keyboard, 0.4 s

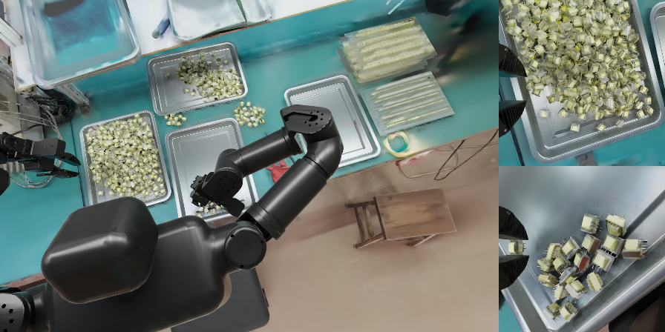R -187 1018 214, -36 91 21, -50 0 -87, 17. L -570 908 263, 26 97 1, 2 0 -100, 26. Camera 1062, 0 96 29, 100 0 0

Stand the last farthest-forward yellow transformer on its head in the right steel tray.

R> d67 r22 w29 k1 q7 l14 x17 L> z2
